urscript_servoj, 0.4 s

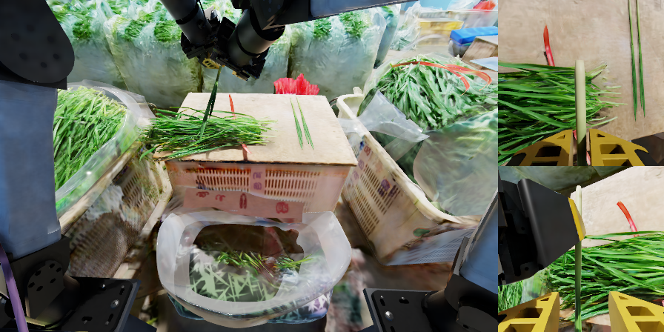R joints 46 107 95 -22 13 49, 410 63 252, 73 41 -55, 7 -84 -54, 29. L joints -20 122 127 -62 10 -25, 484 96 233, 44 -34 -83, -4 -93 36, 7. Camera -73 -1 404, 72 2 -69, 4 -100 0
servoj([0.7954, 1.8746, 1.6615, -0.3828, 0.2326, 0.8505]) # right
rq_move(174) # right
servoj([-0.3466, 2.1239, 2.2121, -1.0872, 0.1721, -0.4398]) # left
rq_move(236) # left

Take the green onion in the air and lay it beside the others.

servoj([0.8022, 1.8983, 1.6740, -0.3943, 0.2763, 0.8546]) # right
rq_move(173) # right
servoj([-0.3594, 2.1583, 2.2400, -1.1032, 0.1463, -0.4621]) # left
rq_move(244) # left
